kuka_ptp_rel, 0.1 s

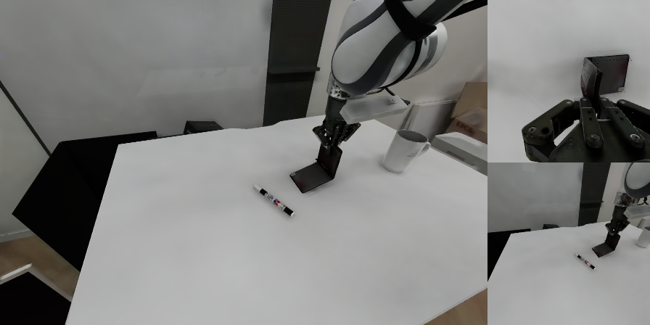R joints 4 33 -5 -109 -3 143 9, 632 -26 112, 1 -9 -100, 11 99 -9, 10. Camera 284 389 427, 73 -30 -61, -37 -93 2

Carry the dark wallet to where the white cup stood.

PTP_REL {A1 -0.06, A2 0.03, A3 0.06, A4 0.03, A5 0.06, A6 0.00, A7 -0.06}
GRIP(0.0)
